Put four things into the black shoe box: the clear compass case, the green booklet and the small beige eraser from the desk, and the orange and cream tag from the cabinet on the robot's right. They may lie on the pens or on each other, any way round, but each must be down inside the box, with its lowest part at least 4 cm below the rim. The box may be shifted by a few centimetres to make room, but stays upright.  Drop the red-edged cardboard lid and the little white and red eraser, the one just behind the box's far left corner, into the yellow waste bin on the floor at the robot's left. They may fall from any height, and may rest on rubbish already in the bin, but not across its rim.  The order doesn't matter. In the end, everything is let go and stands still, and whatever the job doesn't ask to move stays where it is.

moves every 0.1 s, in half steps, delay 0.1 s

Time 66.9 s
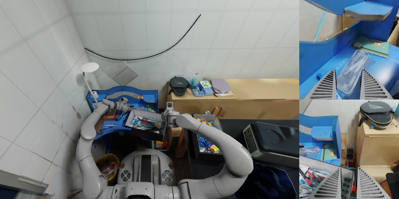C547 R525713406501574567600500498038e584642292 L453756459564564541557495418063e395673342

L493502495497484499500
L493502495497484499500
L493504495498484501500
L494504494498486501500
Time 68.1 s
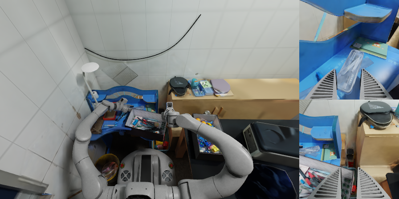C547 R525713406501574567600500498038e584642292 L453755456566564539555494417063e393672341

L496508489499516503500
L497508490500512500500
L497508490500512500500
L495508487498512501500
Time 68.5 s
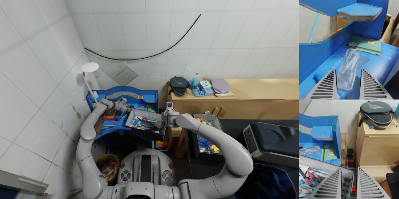C547 R525713406501574567600500498038e584642292 L452754454570564533546495411063e397676344

L495508487498512501500
L498508488499510503500
L499510489499508503500
L500508491
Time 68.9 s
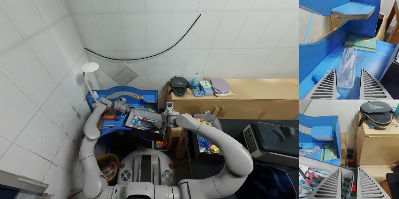C547 R525713406501574567600500498038e584642292 L452754453571564528540495408063e401679346

L500510496
L500508496
L500506496
L500506496
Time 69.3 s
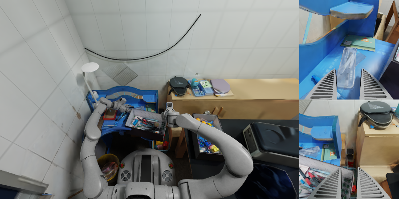C547 R525713406501574567600500498038e584642292 L452755453571564527539495408063e402680346

L500506496
L498506496
L498506496
L500506500
L500508504498496501500
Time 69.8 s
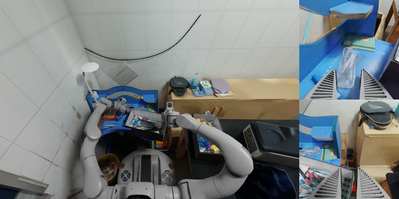C547 R525713406501574567600500498038e584642292 L452755453571565527539495408063e403680347

L500508509
L500502509497494499500
L499502507500496500494e499500498
L501500502500498500494
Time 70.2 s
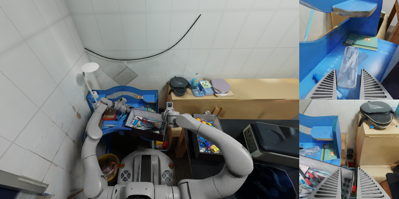C547 R525713406501574567600500498038e584642292 L452756454570565528542495409059e404681347

L498496501500500500488
L499496503500500500488
L499500503500498500488
L500500500500500500488
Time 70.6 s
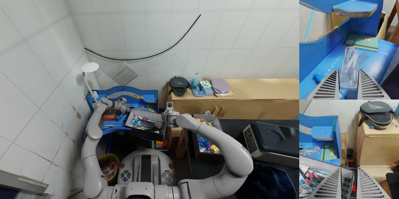C547 R525713406501574567600500498038e584642292 L452756454570565529542495409049e404681347

L497498499500500500494
L498500501500500500494
L498496501500498500494
L498490501500498500504
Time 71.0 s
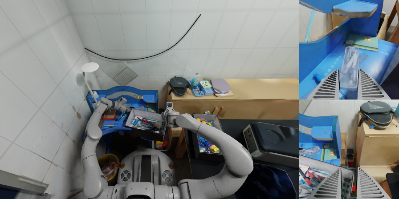C547 R525713406501574567600500498038e584642292 L452756454570565529542495409049e404680347

L496476500
L494464501
L490452499
L487444501500498500500e484470488
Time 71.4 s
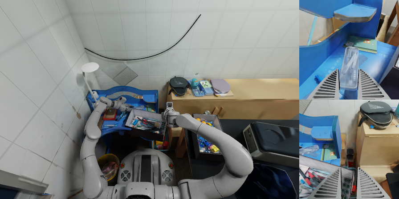C547 R525713406501574567600500498038e584642292 L451750454570565529542494410049e403677346

L487454501e484474488
L487472498
L495486498
L498490501
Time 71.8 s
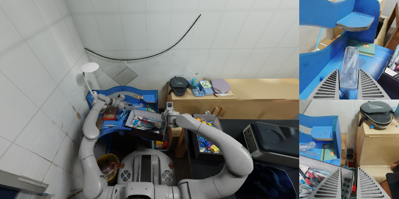C547 R525713406501574567600500498038e584642292 L449744454570565529543494410049e401674345

Le495492496
hold
hold
hold
